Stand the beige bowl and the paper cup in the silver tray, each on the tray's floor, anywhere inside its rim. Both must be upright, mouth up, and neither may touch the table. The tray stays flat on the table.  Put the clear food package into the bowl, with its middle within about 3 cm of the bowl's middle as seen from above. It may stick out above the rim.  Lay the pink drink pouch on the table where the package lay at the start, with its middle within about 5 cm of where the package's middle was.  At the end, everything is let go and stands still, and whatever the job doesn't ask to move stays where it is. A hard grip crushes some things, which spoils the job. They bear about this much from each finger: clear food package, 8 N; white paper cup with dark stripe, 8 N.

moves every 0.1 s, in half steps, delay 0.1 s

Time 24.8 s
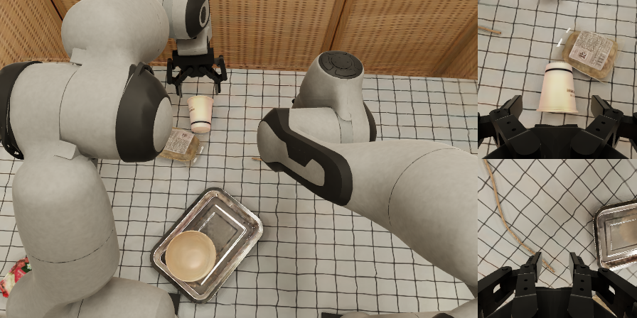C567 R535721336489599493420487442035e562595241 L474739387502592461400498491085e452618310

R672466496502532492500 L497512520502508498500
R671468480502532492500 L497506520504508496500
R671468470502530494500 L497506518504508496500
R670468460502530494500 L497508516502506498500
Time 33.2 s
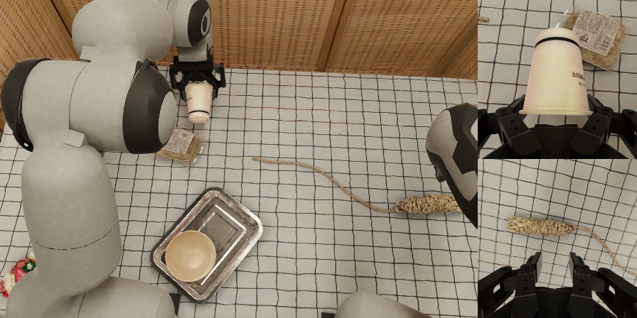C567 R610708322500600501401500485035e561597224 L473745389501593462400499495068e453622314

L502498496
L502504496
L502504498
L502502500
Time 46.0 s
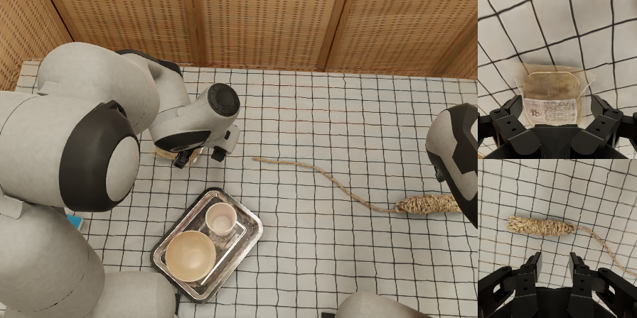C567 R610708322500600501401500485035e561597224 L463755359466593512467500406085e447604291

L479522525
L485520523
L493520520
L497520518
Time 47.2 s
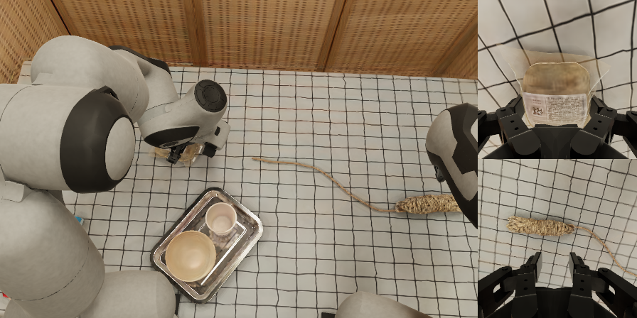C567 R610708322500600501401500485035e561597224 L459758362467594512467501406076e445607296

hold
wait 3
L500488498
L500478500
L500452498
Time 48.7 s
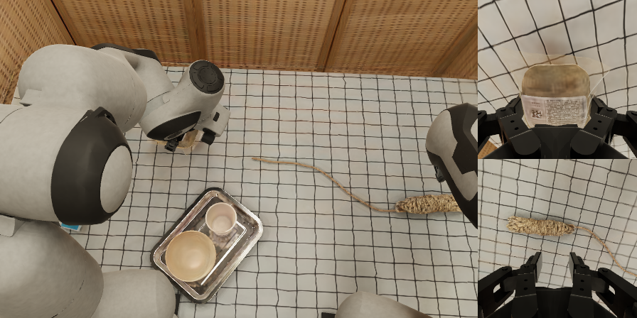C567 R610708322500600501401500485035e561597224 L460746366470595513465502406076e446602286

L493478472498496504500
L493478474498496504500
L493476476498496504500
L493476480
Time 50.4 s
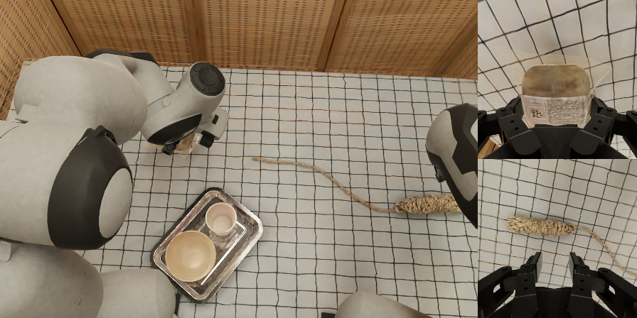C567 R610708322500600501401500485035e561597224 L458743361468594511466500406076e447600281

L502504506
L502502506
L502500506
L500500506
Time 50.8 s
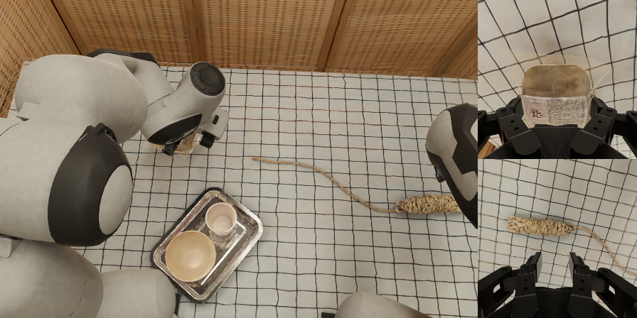C567 R610708322500600501401500485035e561597224 L459743362468594511467500406076e447600282

L500500502
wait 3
L500486498
L500472496502498502500
L505442472502490508500
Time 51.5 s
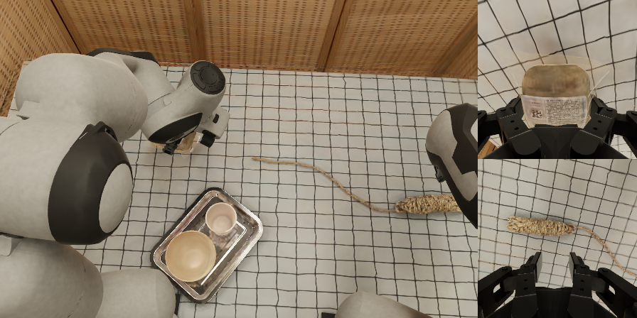C567 R610708322500600501401500485035e561597224 L459743362468594511467500406076e447600281

L509412445505482514500
L521408395507476524500
L529414350509472530500
L529438310512468531500
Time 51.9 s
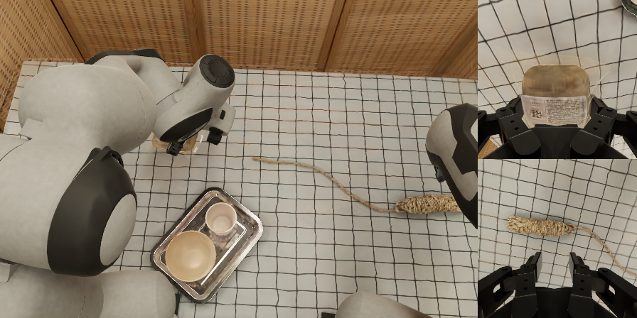C567 R610708322500600501401500485035e561597224 L462736356464593506476497403076e450598273

L522458295512466531500
L512472291512466531500
L504478298511466529500
L500480304511468527500
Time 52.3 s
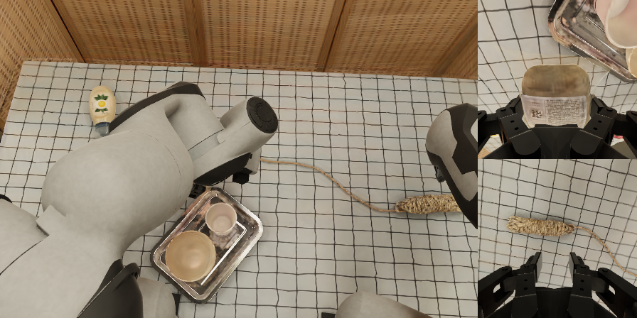C567 R610708322500600501401500485035e561597224 L470732327450587500492495400076e454596253

L499480310511470527500
L493486324511472525500
L490494336511476523500
L482526389513482517500
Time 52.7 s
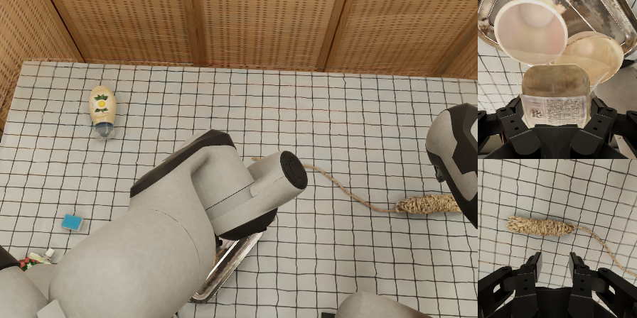C567 R610708322500600501401500485035e561597224 L474731294440579490509494401076e453597239

L477554435513488511500
L475564473510490507500
L481568487504492504500
L484560495502492504500
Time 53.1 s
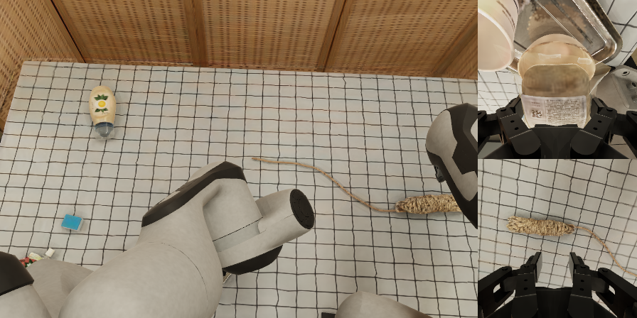C567 R610708322500600501401500485035e561597224 L473737287438578492512499401076e454597239

L486550499502496504500
L488538499
L490526500504498504500
L492518502506500504500
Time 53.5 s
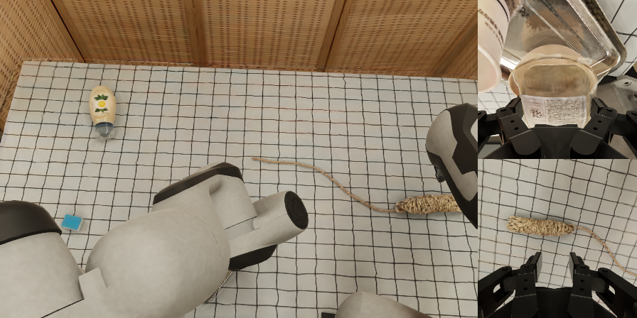C567 R610708322500600501401500485035e561597224 L472743286438578489514497401076e457597248

L492514506506500504500
L492510506508500504500
L492506506508500504500
L492506506508500504500
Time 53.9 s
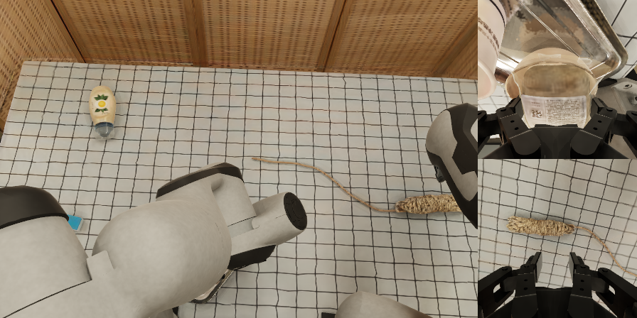C567 R610708322500600501401500485035e561597224 L472745286438578489514497401076e458597251

L492504506508500504500
L492504506506500504500
L494504502504500504500
L494504500
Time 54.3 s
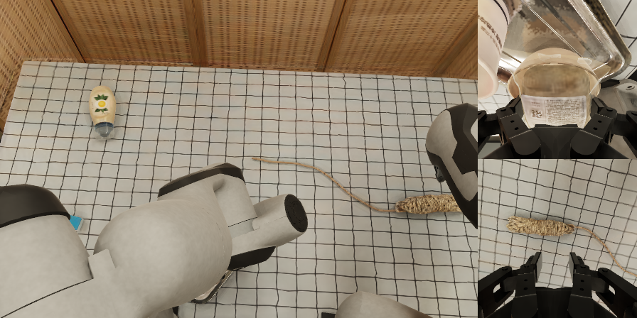C567 R610708322500600501401500485035e561597224 L472745286437577491514499401076e458597251

L496502500
hold
hold
hold
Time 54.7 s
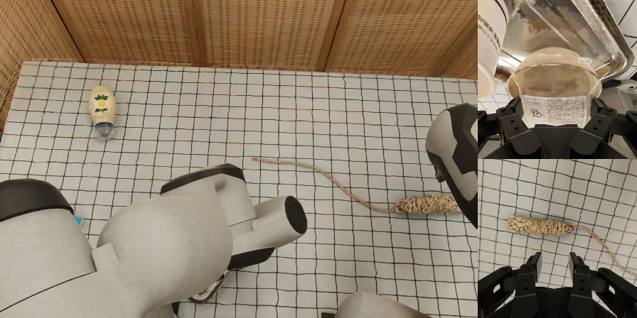C567 R610708322500600501401500485035e561597224 L471745286436577491514500401076e459597252

hold
L500498502502500500509
L500498502502500500509
L500498502500500500509
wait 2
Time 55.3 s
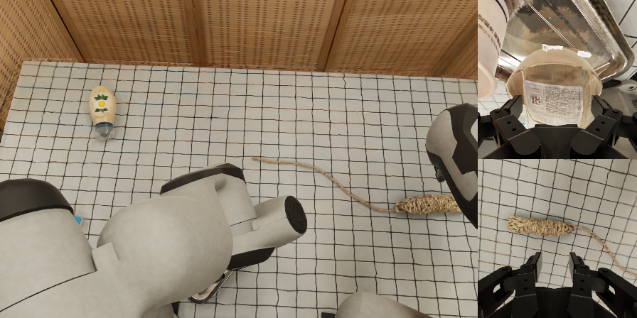C567 R610708322500600501401500485035e561597224 L471745286436577491514500401085e459597252

hold
hold
hold
hold
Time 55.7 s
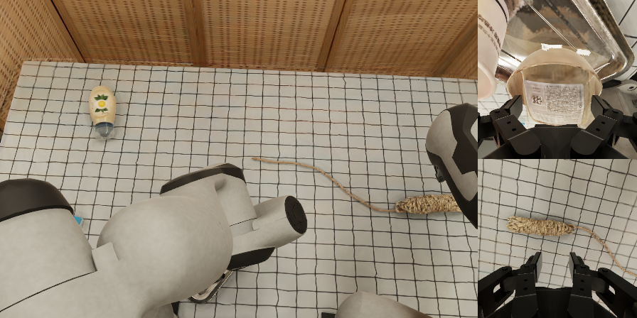C567 R610708322500600501401500485035e561597224 L471745286436577491514500401085e459597252

hold
L508490502
L516480503
L538450506
L558422507
L555400527500486496500
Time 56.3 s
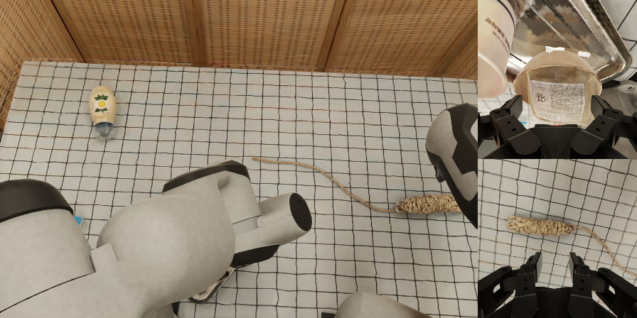C567 R610708322500600501401500485035e561597224 L474743288436577491515500401085e458597251

L545390550502474490500
L477416567501464486460
L418446576501458484460
L367476571499458484460
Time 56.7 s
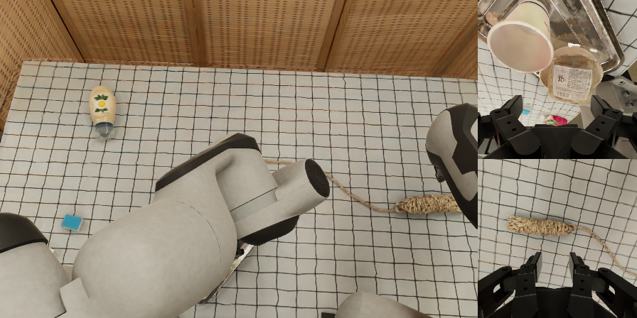C567 R610708322500600501401500485035e561597224 L477728299441579485528503404070e455597244

L341494562499460484466
L330502554501464486481
L328504549505468486492
L329504532507468486500
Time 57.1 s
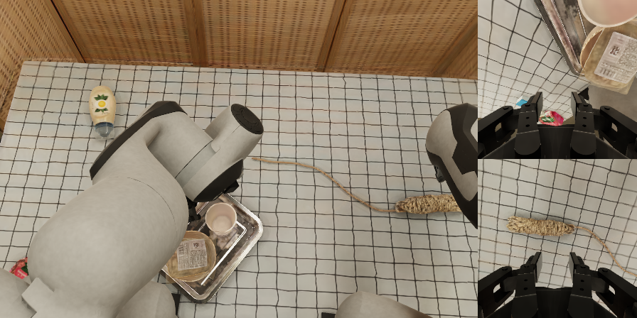C567 R610708322500600501401500485035e561597224 L456727308449582474547501412036e454597241

L329502520507468488500
L330502496507468488500
L333502478509468488500
L336504458511466487500
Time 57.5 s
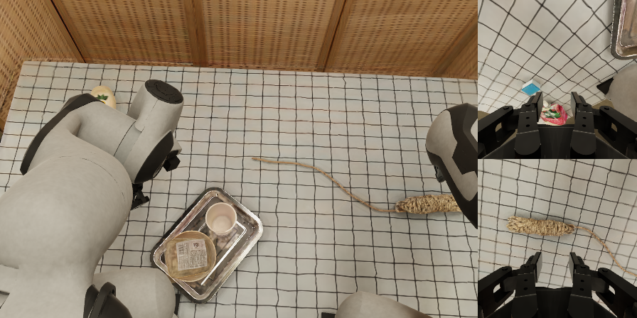C567 R610708322500600501401500485035e561597224 L429728313459585467563500422036e453597242

L341506444511466487500
L353520435513466489500
L364534431513466489500
L399562435512474491500
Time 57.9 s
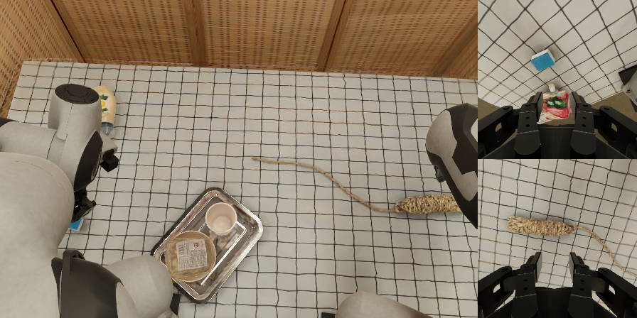C567 R610708322500600501401500485035e561597224 L400729305470589464579501438036e452596243

L431588439508480492500
L466600452504490492500
L486602463500494492500
L499582476498496492500
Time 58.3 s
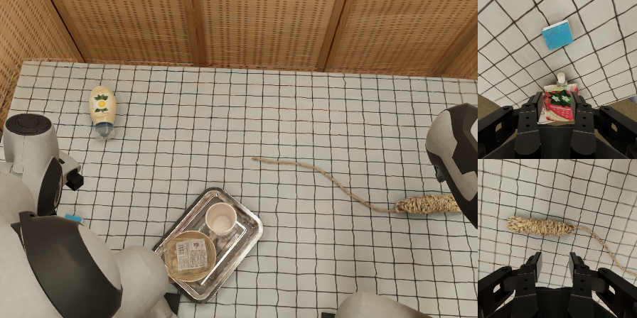C567 R610708322500600501401500485035e561597224 L389739296474590466583503444036e448596250

L503562486498496494500
L504538496
L500520502
L498510504
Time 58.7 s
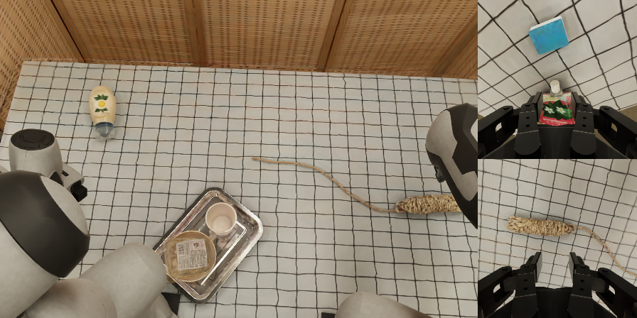C567 R610708322500600501401500485035e561597224 L390746294476590464583500445036e442595257

L498506504
L500506504
L500506502
L500506502
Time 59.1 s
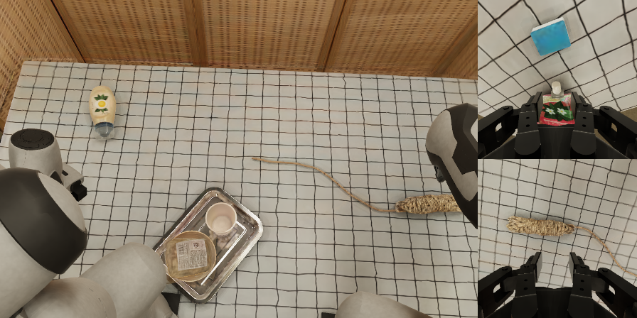C567 R610708322500600501401500485035e561597224 L390746294476590464584500445036e441595258

L500506500
L502504500
hold
hold
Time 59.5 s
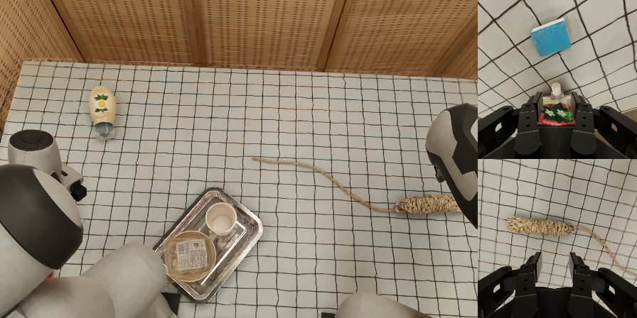C567 R610708322500600501401500485035e561597224 L390747294477591464584500446036e440595259

hold
hold
L494508498
L488518495502496500500
L483536487
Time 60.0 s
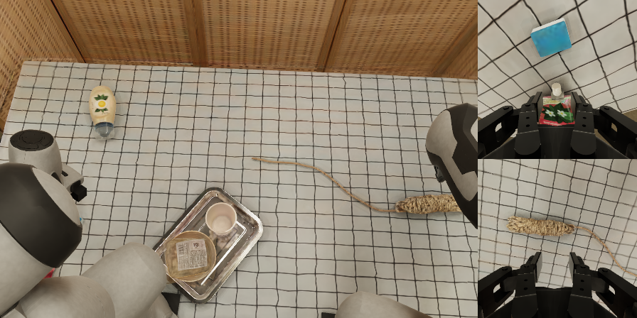C567 R610708322500600501401500485035e561597224 L389748294476591465584501446036e438596260

L481552479500494498500
L485556477498494498500
L491552478498496496500
L495540486
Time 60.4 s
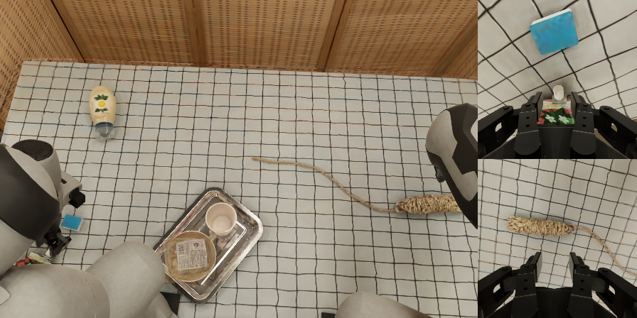C567 R610708322500600501401500485035e561597224 L387754291477591465585501447036e432597265

L496528492
L494516496
L494506498
L494500498
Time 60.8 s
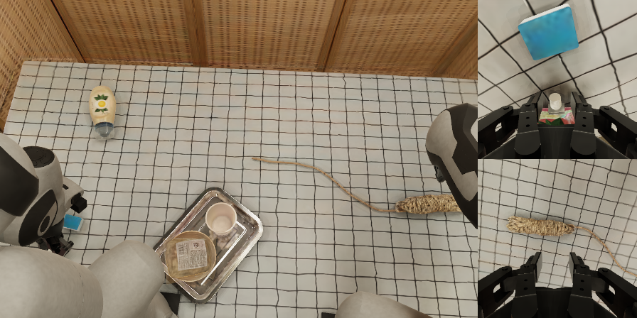C567 R610708322500600501401500485035e561597224 L387758290478591464585500448036e427598269

L496498498
L496498498502500500464
L496498498502500500464
L496498498502498500464
